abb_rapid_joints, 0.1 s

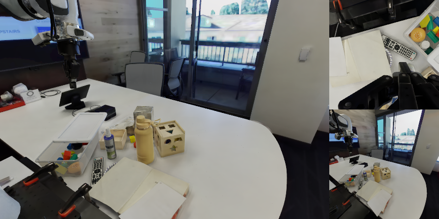R joints -1 -16 16 -136 0 107 28, 376 94 451, -22 -12 -97, 24 95 -18, 0. Camera 4 -539 653, 77 46 -43, 51 -86 -1
MoveAbsJ [-0.9,-16.2,16.0,-136.2,0.5,106.8,27.8], vmax, fine, tool0;
g_MoveTo 0.0;

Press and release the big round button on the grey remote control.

MoveAbsJ [-1.5,-17.6,15.2,-142.9,2.1,114.7,29.1], vmax, fine, tool0;
